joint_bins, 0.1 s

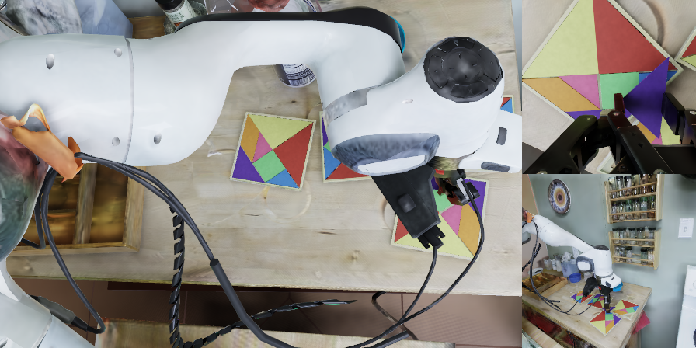R joints 47 48 -79 -138 66 127 -21, 384 -271 48, 0 -1 -100, 85 53 -1, 41. Camera 144 -205 856, 28 24 -93, 7 -97 -23

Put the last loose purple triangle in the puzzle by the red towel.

118 129 132 135 126 128 121 90
